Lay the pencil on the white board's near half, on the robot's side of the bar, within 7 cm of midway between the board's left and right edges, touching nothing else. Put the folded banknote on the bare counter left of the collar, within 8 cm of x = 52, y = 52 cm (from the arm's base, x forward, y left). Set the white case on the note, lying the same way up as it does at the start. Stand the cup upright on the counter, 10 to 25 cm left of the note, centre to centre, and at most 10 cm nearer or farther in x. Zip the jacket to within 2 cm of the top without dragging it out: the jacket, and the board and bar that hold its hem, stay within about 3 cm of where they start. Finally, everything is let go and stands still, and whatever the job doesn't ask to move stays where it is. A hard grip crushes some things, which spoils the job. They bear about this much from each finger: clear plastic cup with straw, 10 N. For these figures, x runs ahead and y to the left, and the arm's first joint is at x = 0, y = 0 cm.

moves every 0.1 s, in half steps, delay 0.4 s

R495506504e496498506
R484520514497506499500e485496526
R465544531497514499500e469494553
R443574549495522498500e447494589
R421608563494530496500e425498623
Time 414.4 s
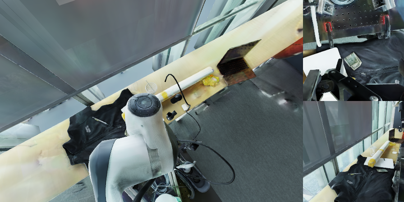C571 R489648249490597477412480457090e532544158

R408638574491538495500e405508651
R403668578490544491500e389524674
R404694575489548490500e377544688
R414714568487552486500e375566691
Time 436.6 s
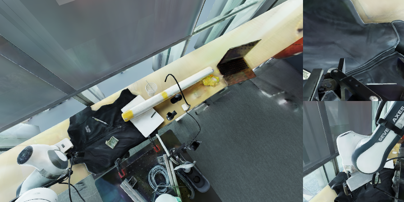C571 R386723233508599492401507492085e458582189

R575486511499462498500
R583488514499458498500
R589488518499454498500
R572486510499462498500
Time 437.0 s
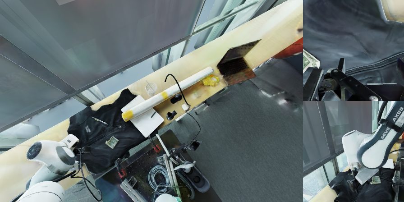C571 R394724237510599492403508475085e460580192

R567486508499460498500
R559486505499452498500
R555486502499446498500
R551488502497444497500
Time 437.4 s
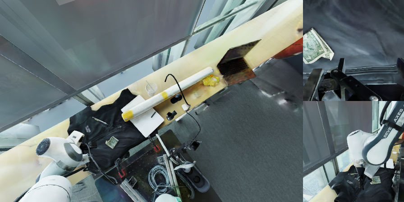C571 R405725242514599492411509454085e464578195

R566494510497450499500
R581500519499458498500
R578500518500468500500
R577504516500472500500
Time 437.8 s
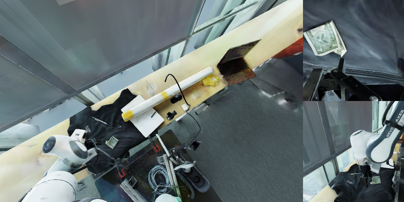C571 R411726244516598494424509435085e466577197

R569506513500476500500
R561506510500476500500
R553504505502480499500
R545504502502482499500
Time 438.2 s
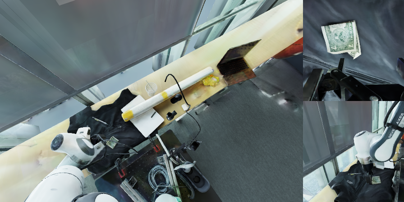C571 R420728248518598495436508423085e468576200

R537504499502482499500
R532504499503484501500
R529506500503486501500
R529506500503486501500
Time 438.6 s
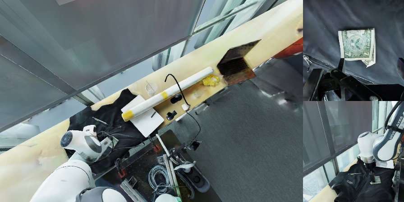C571 R427730251519598496442508419085e469576202

R527506501502486499500
R527508501502486499500
R522506499502490499500
R518504496503492501500
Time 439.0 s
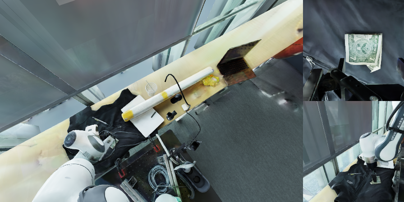C571 R430732252519598497447507416085e470576203

R514500496503494501500
R513498494503494501500
R513498494503494501500
R513498494503494501500
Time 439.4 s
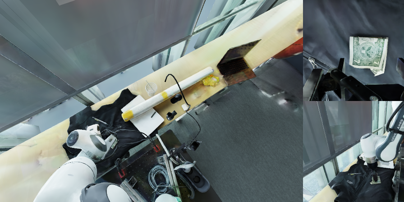C571 R432733253520598497450507414085e470577204

R510496493
R508494492
R502490495
R500488496
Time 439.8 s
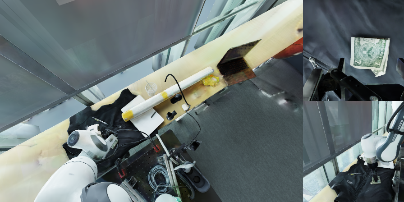C571 R433734253520598498452508413085e470577204

R499490498
R500494500
hold
hold
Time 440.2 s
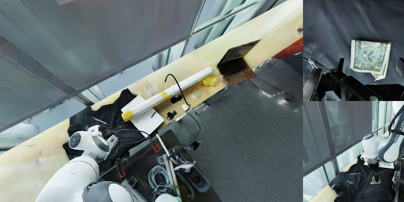C571 R433734253519598498453508412085e471577205

hold
hold
hold
hold
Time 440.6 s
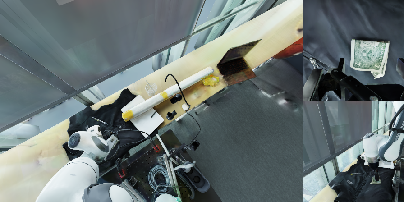C571 R433733253519598499453508412085e471575204

R502512499
R504524498
R504534498
R504544498498498501500
R501538502
R497538503
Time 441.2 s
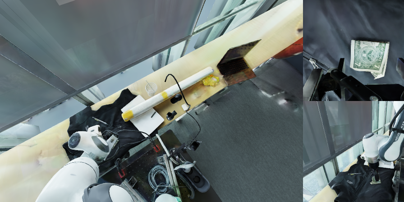C571 R434733252519598499452508412085e471576204

R496536506
R492534508
R492528508
R491528510
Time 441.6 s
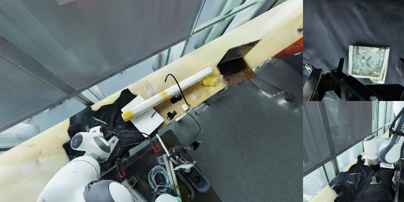C571 R435736251520598497452507412085e471577205

R491530510
R492532512
R490532513
R490528513
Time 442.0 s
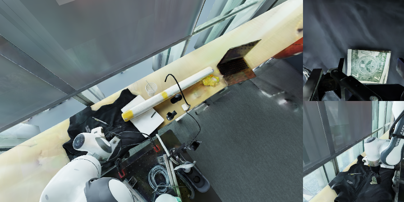C571 R436739250520598497452507412085e470579206

R489522514
R489520514
R489520514
R488520512
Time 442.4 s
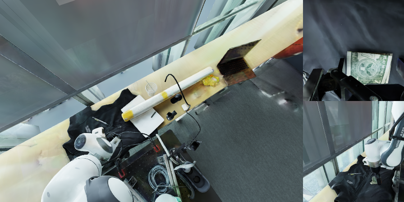C571 R436741250520598497452507412085e469580207

R490520511
R494520507
R496518506
R496518506
R496518506
R492510508
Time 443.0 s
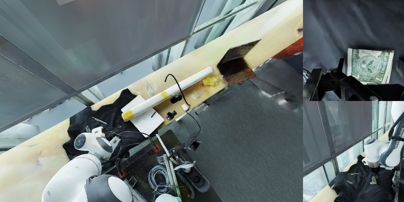C571 R435742251519598498452507412085e469581207

R489502509499498503500
R483504512495498504500
R481506511493500505500
R481506513491500504500
R486510508492500501500
R491514504494498501500
R495514498493498499500
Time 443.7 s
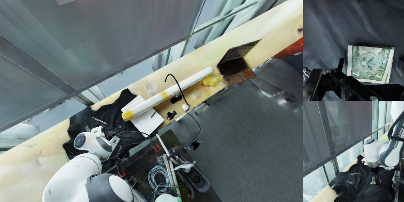C571 R433742252517598497452506412085e469582208

R498510495495498498500
R498504495
R498500496
R499500494
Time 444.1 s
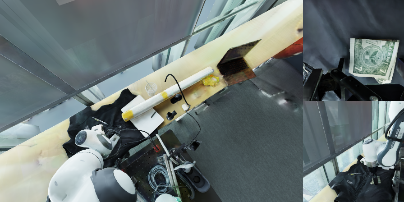C571 R432744254516599496452504413085e470584211

R499498494
R499498494
R499498494
R500500496
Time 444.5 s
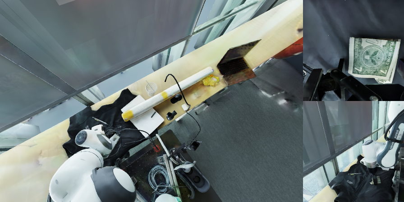C571 R432745254516599496452504412085e469584211

R500500496
hold
hold
hold
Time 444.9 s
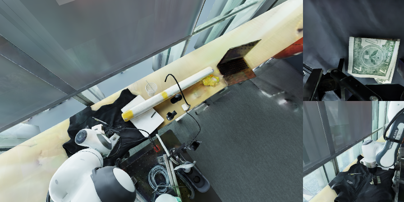C571 R432744253516599494452503412085e469585211

R504502500
R504502500
R504500500
R504500500
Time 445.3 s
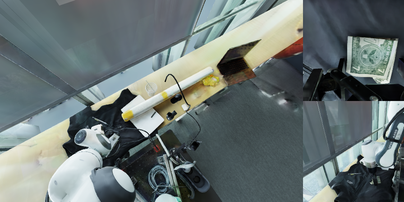C571 R431744253516598494453503412085e469585211

R504500500
R504500500
R504500500
R504500500
R504500500
R504500500
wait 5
R500500496500500500466
R500500496500500500466
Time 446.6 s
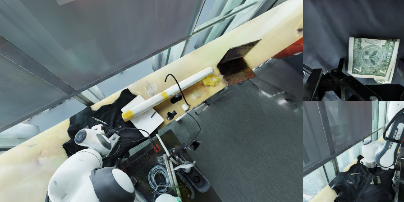C571 R432744253517598494452503412085e469585211

R499502494498500501470
R501508493500504500476
R502514495500504500480
R502512495500504500481
R502512495500504500481
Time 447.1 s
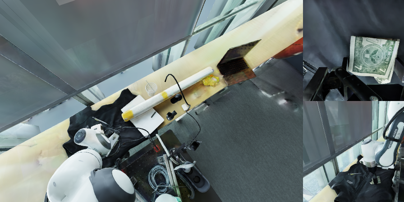C571 R432743254517598494454503411074e469584210

R502512495
R502514495
R502512495
R502512495
R502512495
R502512495
R502498495
R502482495
R504468494
R503454492
R503454492
R498458496
R496466500
R494472501
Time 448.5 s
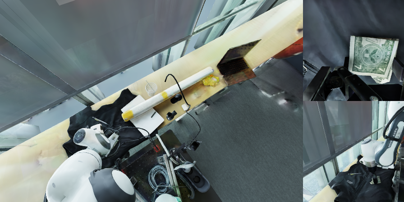C571 R432742254517598494454503411071e469583210

R494476501
R494478501
R494480501
R496484500
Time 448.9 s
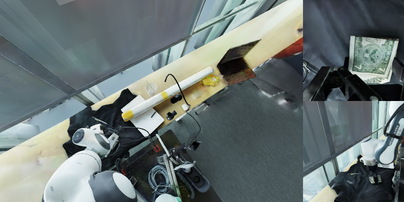C571 R433740253518598493454502411071e470581209

R497492499
hold
hold
R498504501
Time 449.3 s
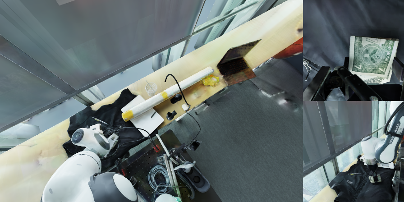C571 R432738253517598494453503412071e471580209

R498504501
R499504503
R499504503
R499504503
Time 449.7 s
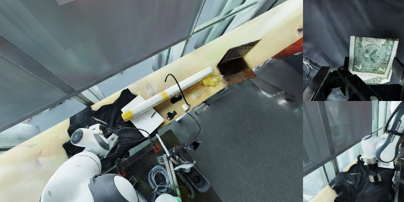C571 R432736253517598494452503412071e472579208

R499504503
R499504503
R499504503
R499504503
R499504503
R499504503
R499504503
R499504503
R497502503
R497502503
R498500505
R498500505
R473488492
R450474481
R452474480
R442470469
R439466461
R430462456
R445466465
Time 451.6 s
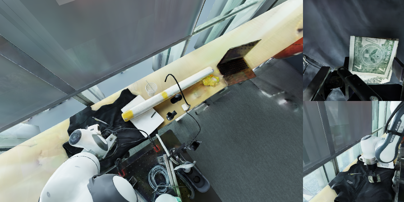C571 R428736252516599494453502412071e471579208

R443472464499506498490
R439478461500510500490
R430482456501512502490
R445486461498510501490
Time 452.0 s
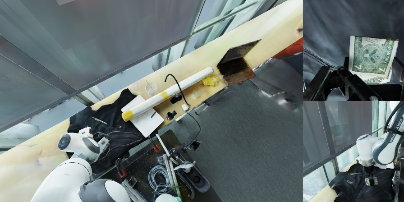C571 R418733247515599495453503412071e469579205

R440492459498510501490
R433498457498510501490
R423502453498512501490
R437504460496510500490
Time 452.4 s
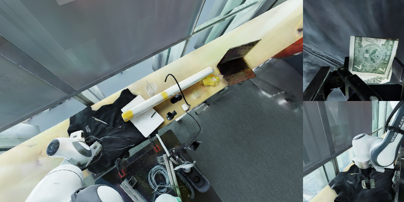C571 R407730242512599497450503413071e466579201

R434506459496510500490
R429506459496510502490
R421506454498512501490
R437504460497510499490
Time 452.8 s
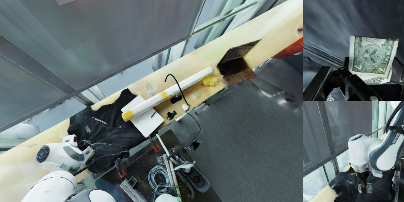C571 R396729236510600498447503416071e463581198

R433504457497510499490
R427504458498510501490
R419504455498512501490
R435506461496510502490
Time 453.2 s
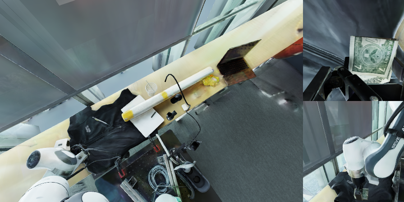C571 R386730232507600498443503418071e460584196

R431506458496510502490
R429506457498510501490
R418506453498510501490
R434506459497508499490
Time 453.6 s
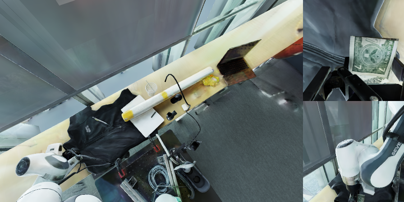C571 R375730226505600499440502420071e456588193

R431510458498512501490
R428512460500516504490
R428520462499514503490
R431526463500510500490
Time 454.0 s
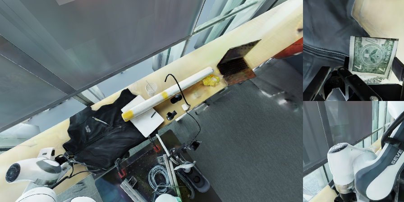C571 R364730221502600500437501423071e453593190

R439536466
R443544470
R451554474
R455560478
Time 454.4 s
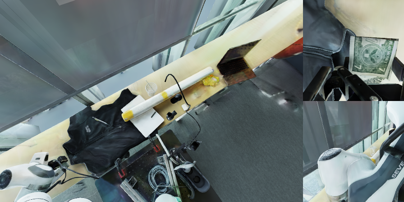C571 R356731217499600501433500426071e450599188

R463566481
R469568483
R476548485
R481528487
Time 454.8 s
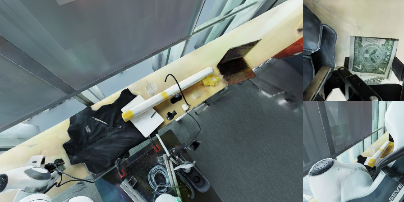C571 R348738213499600501431500427071e446610186

R488510488
R491498489
R495494489497500497516
R499494487497500497516
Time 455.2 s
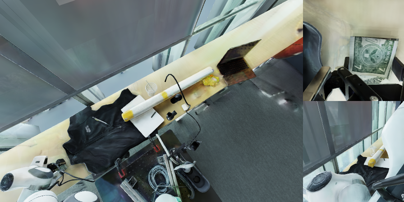C571 R345747212499600501431500428071e445619186

R499498487498498496516
R500500491498498496508
R500502496
hold
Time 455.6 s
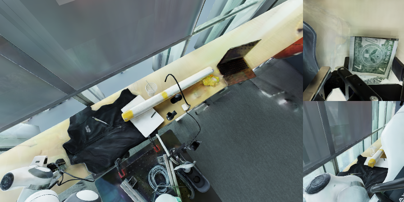C571 R344747212499600501431500428075e444621185

R502504505
R502502505
hold
hold
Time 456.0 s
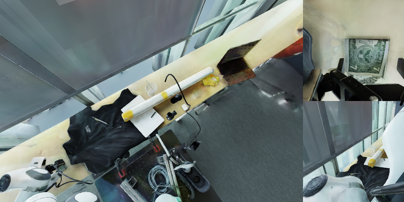C571 R344747210501600500431501428087e444622184

hold
R503466501
R504434500
R521392513498500501460
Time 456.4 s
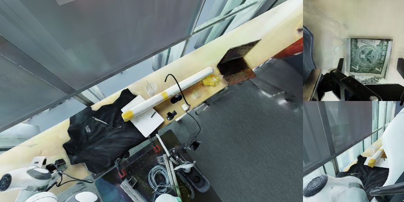C571 R344747211501600500431501428087e444622184

R545360522497500499460
R567360527498500496460
R582368527498500495460
R577410512498500495464
R565450498498500495474
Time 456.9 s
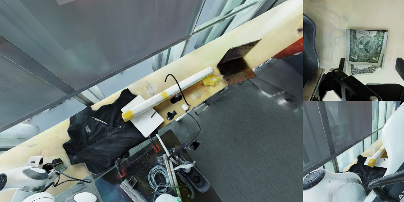C571 R342740213498600501431500427078e445618185

R551480486498500496483
R538494483498500496493
R528496485
R522492486
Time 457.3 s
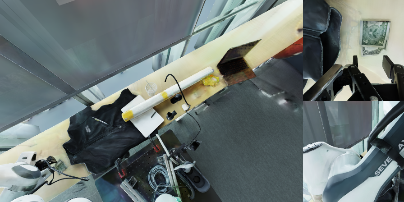C571 R347722219499600500431499428036e448602187

R519492487
R517498488
R516508493
R514514496
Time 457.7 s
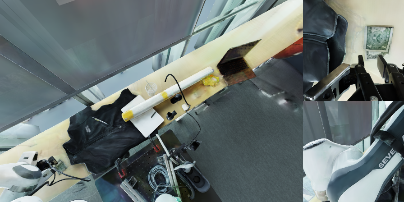C571 R350722218500600500431500428029e449598186

R508514499
R500508500
R496502502
R495500502
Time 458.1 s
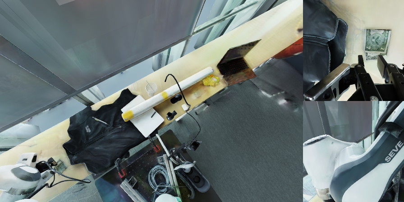C571 R351720217500600500431500427029e450595186

R495500502
R495500502
R495500502
R495500502
